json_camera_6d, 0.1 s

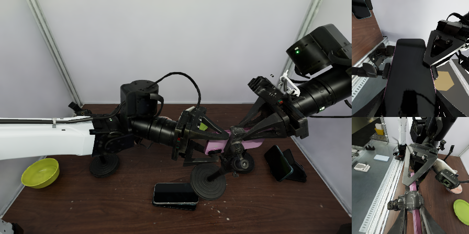R 143 29 345, -81 51 29, -18 -69 70, 22. L 87 63 353, 95 26 -17, 9 -74 -67, 71. Camera 583, 0 -77 -63
{"right": {"position": [0.143, 0.029, 0.345], "rotation": [-0.554, -0.520, -0.651, -0.179, -0.689, 0.702], "gripper": 0.022}, "left": {"position": [0.087, 0.063, 0.353], "rotation": [0.297, -0.621, 0.725, 0.087, -0.739, -0.668], "gripper": 0.071}}

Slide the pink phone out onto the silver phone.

{"right": {"position": [0.159, 0.038, 0.346], "rotation": [-0.612, -0.510, -0.604, -0.150, -0.675, 0.722], "gripper": 0.000}, "left": {"position": [0.020, 0.066, 0.325], "rotation": [0.342, -0.607, 0.717, 0.085, -0.740, -0.667], "gripper": 0.030}}
